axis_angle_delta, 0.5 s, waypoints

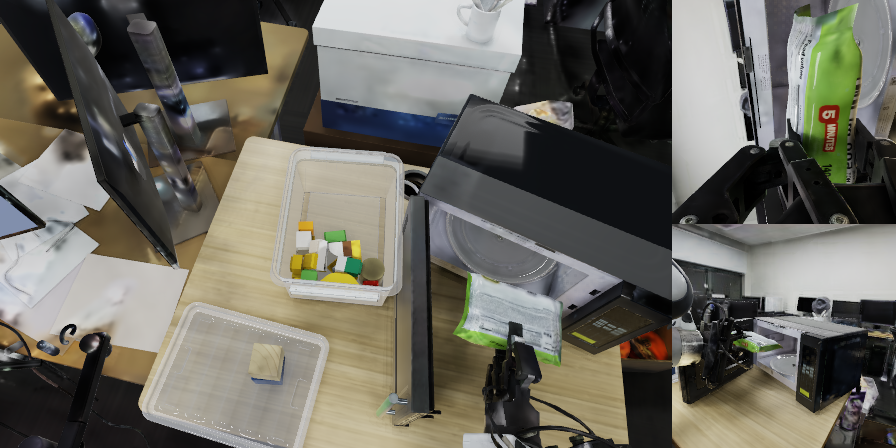R 484 -198 206, 99 5 -17, -17 7 -98, 39. Camera 244 18 889, 46 13 -88, 27 -96 0

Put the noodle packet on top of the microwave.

position: 4.4 0.0 13.0; rotation: -0.56 0.59 0.58 8.6; gripper: 3.9
